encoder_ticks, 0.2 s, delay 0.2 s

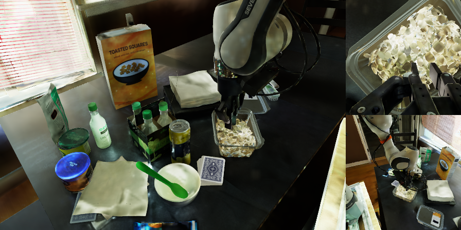R joints 5 15 -10 -150 6 157 -3, 396 -39 78, -12 2 -99, 10 99 1, 23. Camera 206 496 533, 49 -63 -60, -81 -58 -5
2109,2214,1931,343,2116,3833,2008,23

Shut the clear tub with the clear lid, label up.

2060,2194,1837,439,2119,3745,2112,22
